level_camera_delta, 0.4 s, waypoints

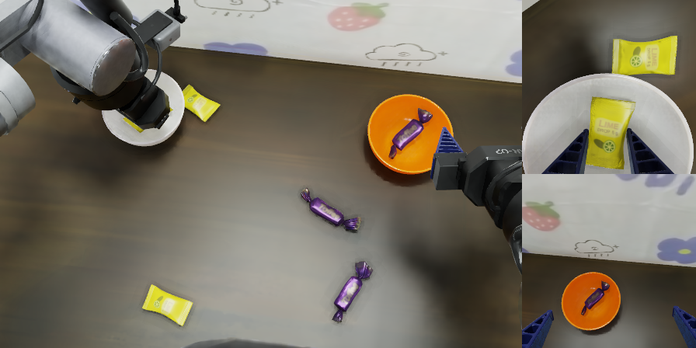R 254 650 280, -3 59 81, 100 1 3, 103. L -163 842 394, 14 97 20, 80 0 -60, 35. Camera 880, 0 94 34, 100 0 0

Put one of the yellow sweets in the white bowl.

L500491497499497499512
